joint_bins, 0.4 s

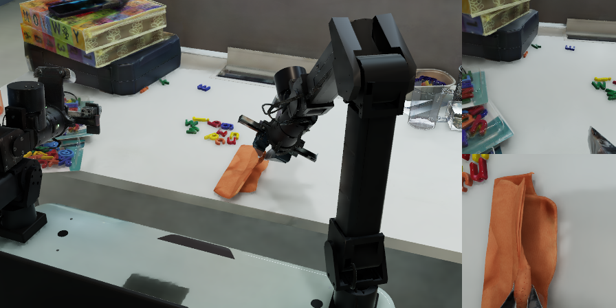R joints 33 92 50 -8 -9 33, 324 -63 49, 42 46 -78, 14 -89 -44, 9. L joints 4 4 2 -7 -1 -2, 241 311 130, 98 6 -19, 6 -100 3, 88. Camera -676 -330 673, 81 28 -52, 32 -95 1

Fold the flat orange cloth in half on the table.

123 132 121 140 120 128 0 128 128 128 128 128 128 255
